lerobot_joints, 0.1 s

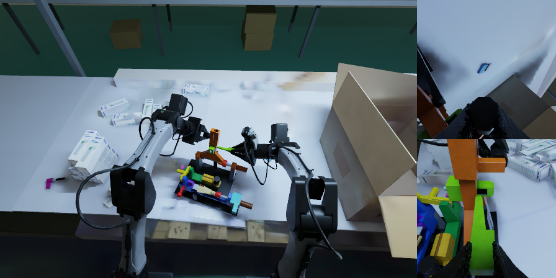R joints -1 113 83 -28 -66 -44, 445 -83 178, 24 91 -34, 93 -31 -18, 17. L joints -12 124 120 -54 33 -83, 500 30 202, 31 -63 -71, 77 -27 57, 19. Camera -53 -8 872, 62 3 -78, 4 -100 -1
{"right_j1.pos": -1.3, "right_j2.pos": 112.8, "right_j3.pos": 82.9, "right_j4.pos": -27.7, "right_j5.pos": -66.4, "right_j6.pos": -44.5, "right_grip.pos": 18, "left_j1.pos": -12.2, "left_j2.pos": 124.3, "left_j3.pos": 120.0, "left_j4.pos": -53.8, "left_j5.pos": 33.4, "left_j6.pos": -83.4, "left_grip.pos": 20}

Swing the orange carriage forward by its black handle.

{"right_j1.pos": -1.0, "right_j2.pos": 113.3, "right_j3.pos": 84.1, "right_j4.pos": -28.5, "right_j5.pos": -65.8, "right_j6.pos": -43.8, "right_grip.pos": 0, "left_j1.pos": -12.2, "left_j2.pos": 124.3, "left_j3.pos": 120.0, "left_j4.pos": -53.8, "left_j5.pos": 33.5, "left_j6.pos": -83.4, "left_grip.pos": 0}
